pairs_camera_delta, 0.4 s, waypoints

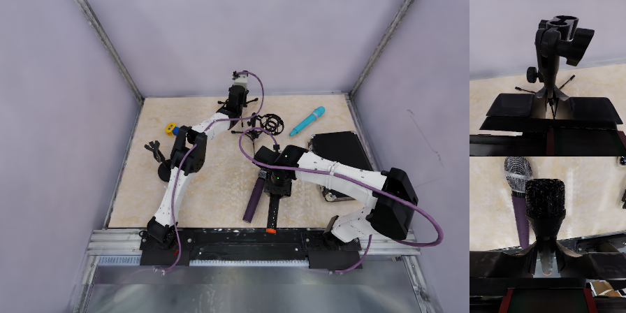R 151 138 780, 8 34 94, 98 15 -14, 36. L 25 -297 1025, 12 -71 69, 99 10 -7, 14. Camera 862, -4 -49 -87

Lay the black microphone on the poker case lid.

R: position x=+0 y=+1 z=+2 rotation rx=-0.3 ry=+0.2 rz=-0.1 grip=-36 | L: position x=+6 y=-1 z=+10 rotation rx=+3.8 ry=+2.8 rz=+0.6 grip=-14
